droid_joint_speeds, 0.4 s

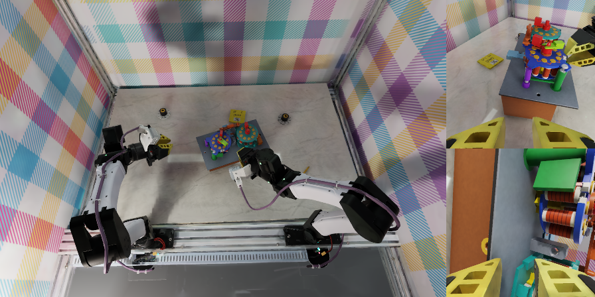R joints 45 76 28 20 5 -85, 279 -52 121, 69 56 -47, 39 26 88, 24. L joints 12 67 44 -25 67 46, 288 209 212, 44 -84 -31, -88 -47 1, 20. Camera -162 21 959, 49 -1 -87, -2 -100 -1

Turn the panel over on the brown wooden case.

[0.07, 0.39, -0.52, 1.15, 0.19, -0.07, 0.75, 0.00, 0.00, 0.00, 0.00, 0.00, 0.00, 0.81]
